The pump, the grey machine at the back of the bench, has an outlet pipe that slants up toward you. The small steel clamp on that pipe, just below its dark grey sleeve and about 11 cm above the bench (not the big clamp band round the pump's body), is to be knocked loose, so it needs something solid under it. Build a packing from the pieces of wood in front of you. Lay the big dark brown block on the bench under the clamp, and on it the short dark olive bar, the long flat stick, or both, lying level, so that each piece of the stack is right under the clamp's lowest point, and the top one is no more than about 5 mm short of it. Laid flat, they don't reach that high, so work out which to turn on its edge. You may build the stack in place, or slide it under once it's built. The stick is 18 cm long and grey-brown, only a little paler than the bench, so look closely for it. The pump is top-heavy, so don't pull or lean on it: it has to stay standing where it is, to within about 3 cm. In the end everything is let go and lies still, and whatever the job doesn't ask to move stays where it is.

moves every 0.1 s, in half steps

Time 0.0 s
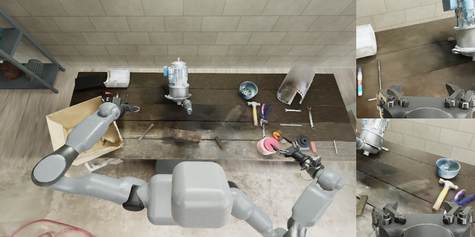C570 R647758308465558574589495546090e621737181 L425760371518581556596499471089e377664257

R477518498497500500500 L506524482496506502490
R451536496494500498500 L510548465491510506489
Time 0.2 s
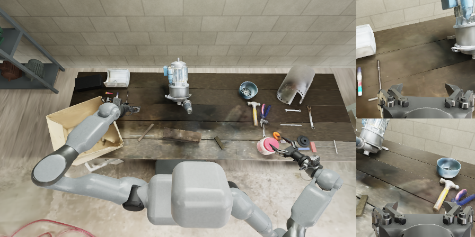C570 R645760308465559573589495546090e620737180 L425762369518582554595500469085e378663257

R436546493492498497500e480474463 L514564453488512506492e530466524
R456530493e491460469 L511542468492510504500e541452525
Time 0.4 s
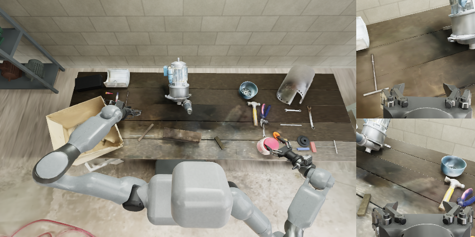C570 R639763308466560572588495547090e618735177 L427768365519584551594500465080e380661259

R457538488493498500500 L506540467491508506489
R450544491491500499500 L510550463488510506489
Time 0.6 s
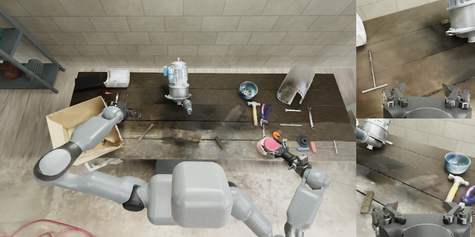C570 R635767308466562571588495547090e617733175 L427771363519586548593501462074e383658261

R436548493491498499500e483482476 L515562452487514508492e531478535
R457530494e491476481 L509542467492510504500e536470529
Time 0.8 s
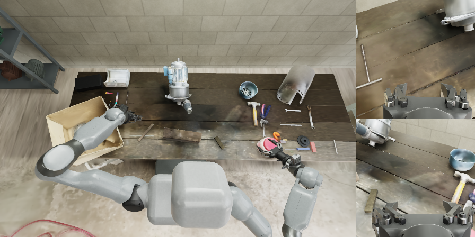C570 R630771308466564569588496547090e616732173 L429777359519588544591501458070e386656264

R455534490494498501491 L507542466491508506488
R449540493496500499491 L508552461490510507488
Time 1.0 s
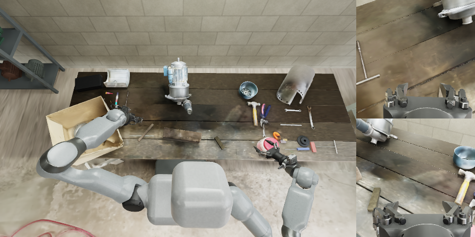C570 R626774307466565568588496547085e614730172 L429781356518590540590502456063e388655267

R434546492494498501493 L514562453488514506492
R456530493e491484486 L511540471492510504500e525492530
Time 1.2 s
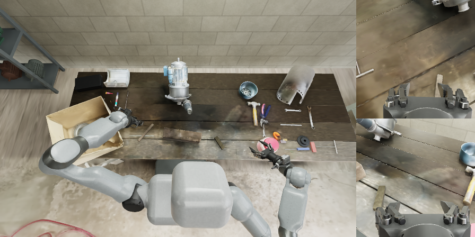C570 R620778307465566567588497548081e613730170 L430786352518591536588502452059e389655270

R459530495497500500491e492478487 L511538471492508504490e530490534
R449542493494500498491 L510546465491510506490
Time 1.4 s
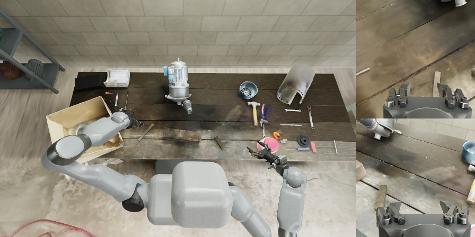C570 R617781306466566567588497548077e612729169 L431790349518592534586502449054e392654273

R433548491496498499493 L511560454488512506492
R455530494 L509538470492508504500
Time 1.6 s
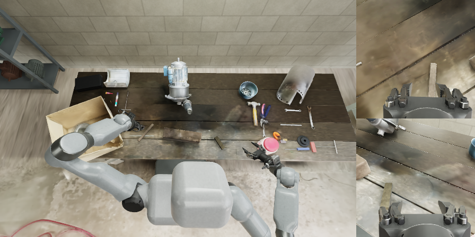C570 R611785306466567565588497548073e611728168 L432795345517594529584502446049e393656277

R455530494497500500491e497482493 L510532480492508504495
R449536495496500499492e502478494 L508538481494510505500e523506536
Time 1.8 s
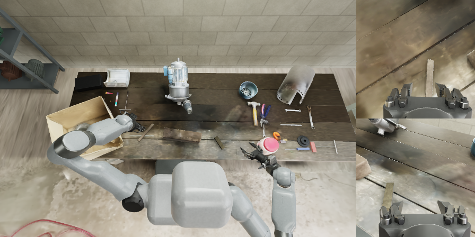C570 R607788306467568566588497547068e610727167 L433798343516595527583502444047e395656279

R431546490494498501494 L509546477491510506500
R455530494 L505530484493506503500
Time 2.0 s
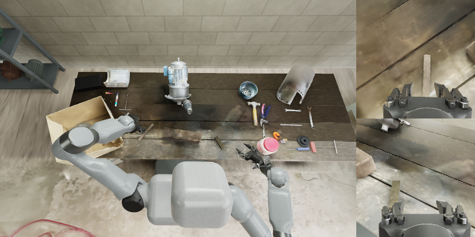C570 R601792305466569564588498548065e610726167 L434803341516596524581501441045e397657283

R453532493497498500492 L504526491495506504500
R449538495496498499492e511484505 L503532492495508504500
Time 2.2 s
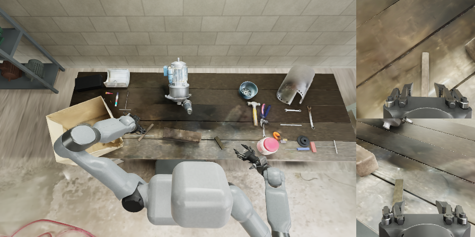C570 R598795305467570564588498548061e610726167 L434805340515596522580501439045e398659285

R435544495494498501494e516480509 L505540489492510504500
R440544494494498501495 L504524495496506502500
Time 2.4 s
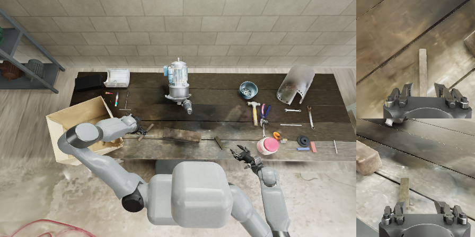C570 R592799305467571563588498548058e612724167 L435809339515597519578500437045e399660288

R449540495 L502508501
R461532499497498500500
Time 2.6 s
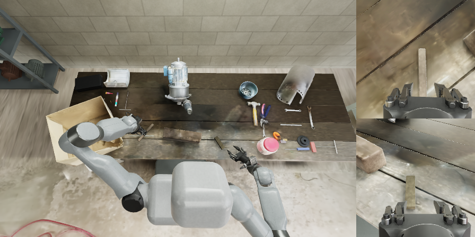C570 R588803304467571562588499548055e613724168 L435809339514597518577500437045e399661289

R472524502e523488516
R479520502e526484519
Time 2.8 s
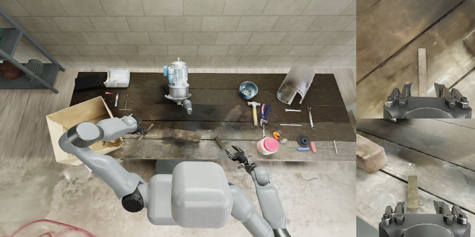C570 R586805305467571562588499548055e614724170 L435809339514597518577501437045e399661289

R482522497496498499500
R486518499
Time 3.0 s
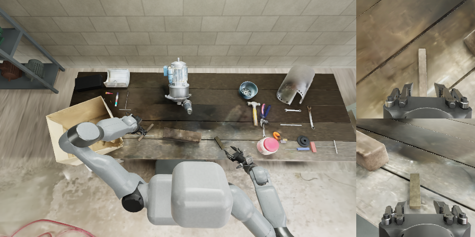C570 R584807304467572561587499548055e616723171 L435809339514597519577501437045e399661289

R486512502
R489510502
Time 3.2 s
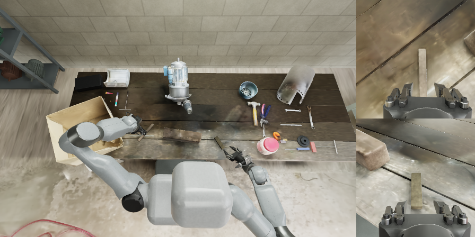C570 R583808305467572560587500549055e617723172 L435809339514597519577501437045e399661289

R492510501e517486515
R493510503e520482517
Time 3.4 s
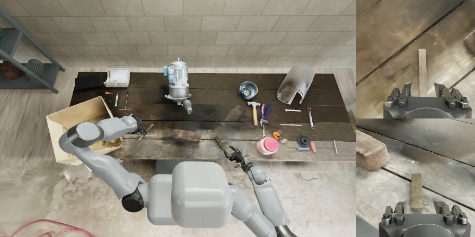C570 R583809305467572561587499548055e618722173 L435809339514597519577501437045e399661289

R492514497
R492512497
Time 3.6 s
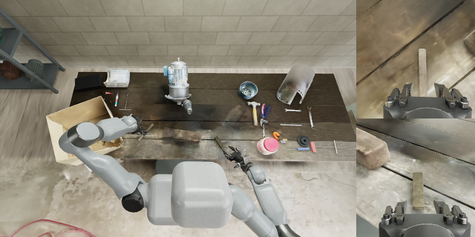C570 R582810305467572560587499549055e619721174 L435809339514597519577501437045e399661289

R496506499
Le509496504
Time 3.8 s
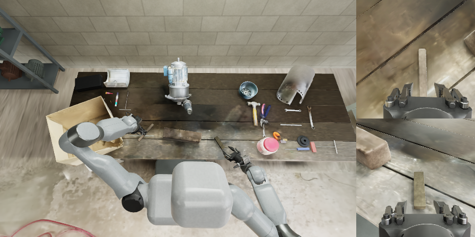C570 R582810305467572560587500549055e619721174 L435809339514597519577501436045e400661289

Le509496504
hold
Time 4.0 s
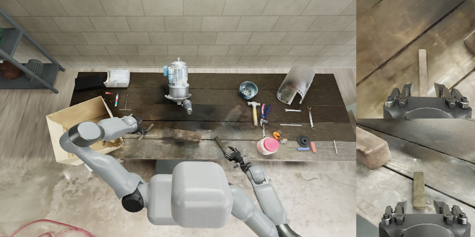C570 R582810305467572560587500549055e619721174 L435809339514597519577501436045e400660289

hold
hold
R496520509 L502522501
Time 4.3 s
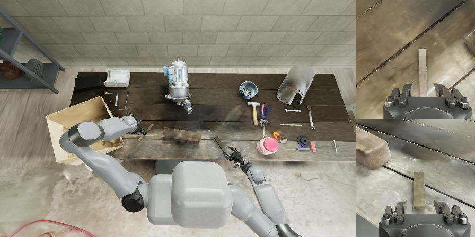C570 R582811305467572560587499549055e620722175 L435810339514597519577501436045e401661290

R490540517 L505546506
R485540517 L505548506
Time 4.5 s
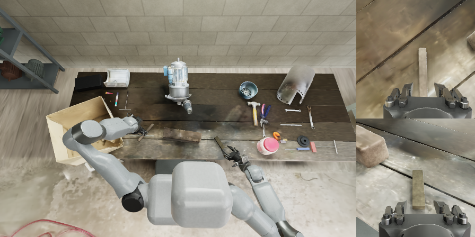C570 R581815307467572561587499548055e622724177 L435815339515597518577501437045e401664293

R487532515 L505538506
R492524511e522504531 L503528507
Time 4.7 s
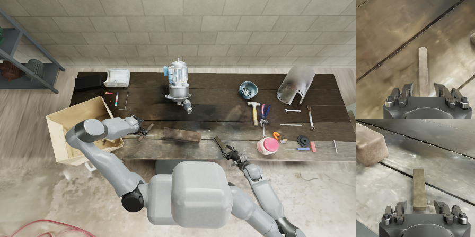C570 R580818308467572561587499549055e624725180 L435818340514597519577501437045e401667295

R493520510e520500527 L502524504
R495512504497500500460 L502512504500498500461
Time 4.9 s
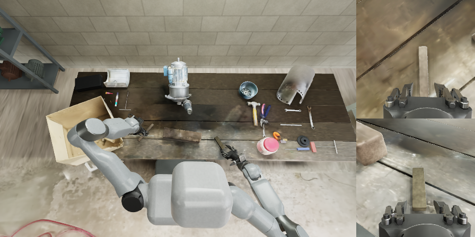C570 R579820309467573560587499549050e625725182 L435820340514597518578500437040e401668296

R497504500497500500460 L502502504500498500461
R500498500500500500467 L502498504502500501472
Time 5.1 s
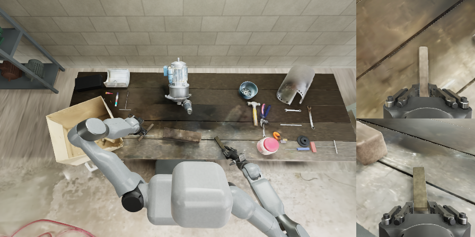C570 R579820309467573560587500549027e626725183 L435820340514597519578500438018e401669296

R500498500500500500485 L502500501502502501489
R500498500500500500485 L503500500500502500489
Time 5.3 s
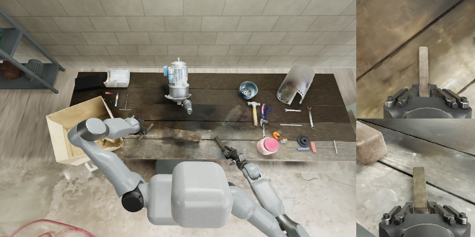C570 R579820309467573560587500549027e626725183 L435821341514597519578501437018e401669297

R500500500500500500485 L503500500500500500489
R498480499 L502480501
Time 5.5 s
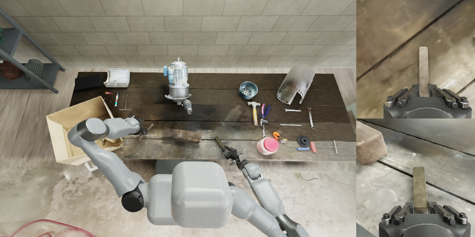C570 R579819309467573560587500549027e626725183 L436820341514597519578501437018e402668296

R498460499 L502460501
R499448502 L502448501
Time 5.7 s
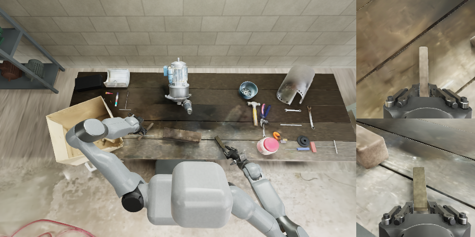C570 R579815309467573560587500549027e625724181 L436815341514597519578501437018e401665294

R500448500 L500450497
R500468500 L500470497
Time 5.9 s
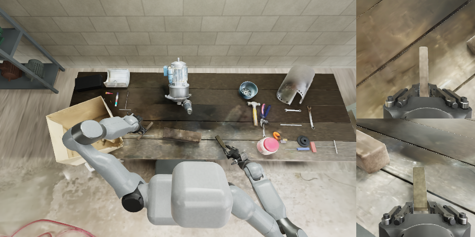C570 R579811309467573560587500549027e624723180 L436811341514597519578501437018e401662292

R500488500e503486500 L500490497
Re506488505 L498500496
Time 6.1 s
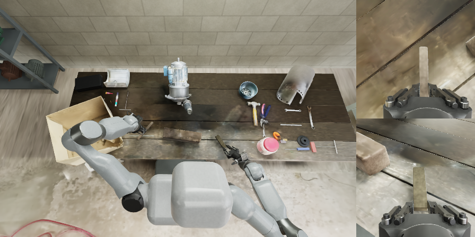C570 R579810309467573560588500548027e624722179 L436810341514597519578501437018e401661291

hold
hold
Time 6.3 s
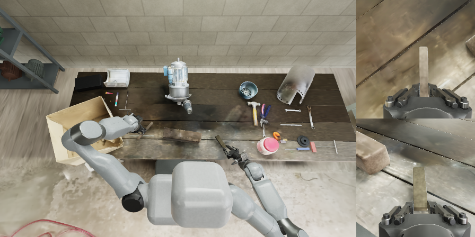C570 R579810309467573560587500549027e624721180 L436810341514597519578501437018e401661291

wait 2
R488488506513494492490 L517482497500512500490
R477478511524488483490 L531464495500522500490
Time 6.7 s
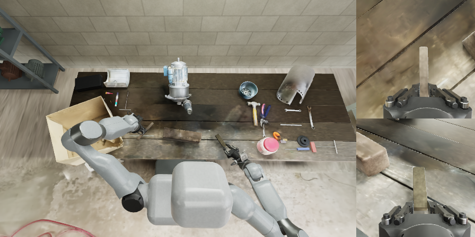C570 R578808311468570564586492551027e624721179 L438808340515597518575501433018e402660290

R465478504526486482490 L540452496500526500490
R465478504524486483490 L540452496500528500490
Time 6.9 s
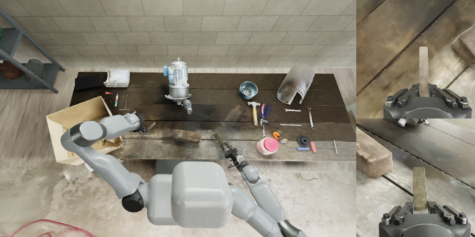C570 R575805312470565569582480554027e623720178 L441804339517597516568500427018e404656289

R465480504524486483490 L540456496503528500490
R466480503526486482490 L541460495503526500490
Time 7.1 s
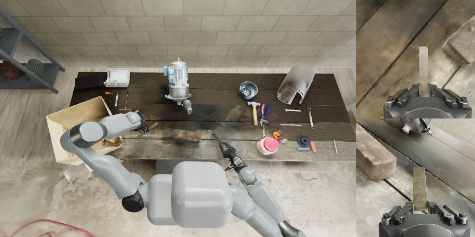C570 R572802314471560574577469556027e623719178 L445799339518597515561501420018e406653288

R464480501526484482490 L546466494500526500490
R466480503526484484490 L551468495500528500490
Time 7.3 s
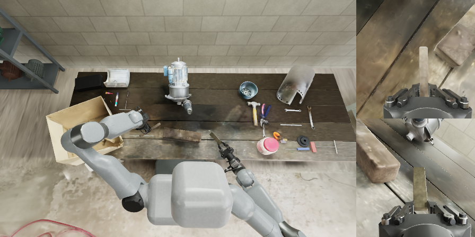C570 R569799314470554578571458556027e623718178 L450796338519597513553501415018e409651287

R469484505526486484490 L551476495500528500490
R471488506526486482490 L554480494501526498490
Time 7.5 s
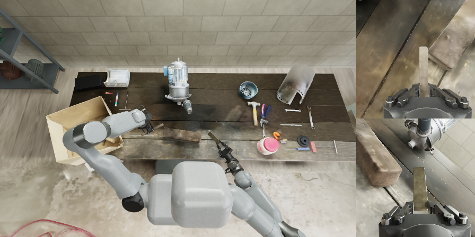C570 R566797315470548582565448555027e624718178 L454794337520597511545501411018e412649288

R471490506526486482490 L559486493501526498490
R473490507526486482490 L561490490501528498490
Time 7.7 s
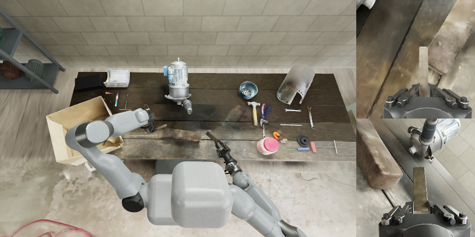C570 R563795316469542585558438552027e624720179 L460792336522597509536501407018e415649289

R475496507526486482490 L561496490500528500490
R477496508527484483490 L563498488500528500490
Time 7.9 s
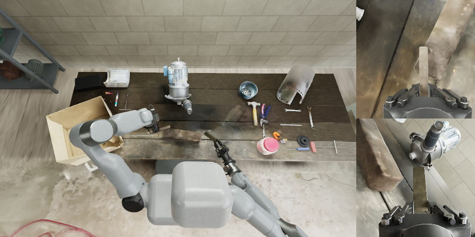C570 R561794317467535587551429548027e625721181 L466792335522597507527501404018e418648290

R477500508526484482490 L563496491501528498490
R481502509527486480490 L562496493501526498490
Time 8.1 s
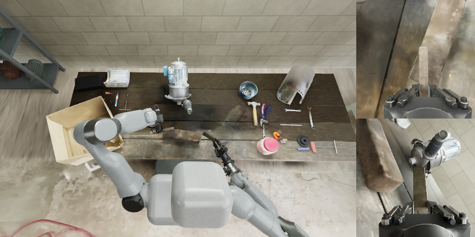C570 R559793318464529589543421543027e626724183 L472791334523597505518501402018e422648292

R481504509528486481490 L562498493500526500490
R481508509526484482490 L565498492500528500490
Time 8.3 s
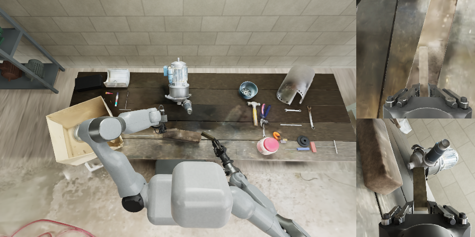C570 R557793319461522589535414537027e627727185 L478791333523597502508500400018e425648294

R483510510526484482490 L564496494501528498490e509518521
R485506511528486481490e495544511 L562496493501528498490e501524523
